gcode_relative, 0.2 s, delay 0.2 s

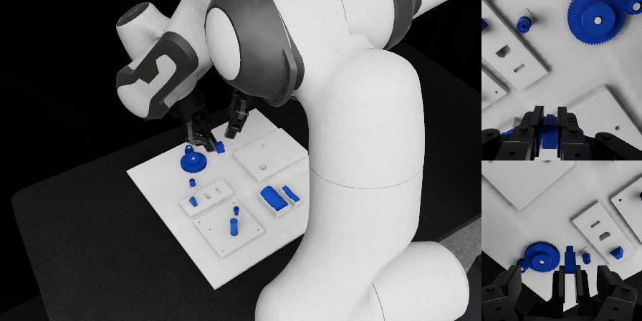R 511 139 179, 19 25 -95, -82 57 -1, 60. L 531 187 127, -18 -29 -94, 83 -56 1, 11. Camera -178 507 884, 60 -34 -73, -51 -86 -2

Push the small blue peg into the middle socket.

T1 G91 G1 X-8.1 Y-27.2 Z7.4 A-0.1 B0.0 C0.0 S59.6
T2 G91 G1 X-4.1 Y5.6 Z-5.9 A-0.2 B-1.5 C-5.2 S0.0
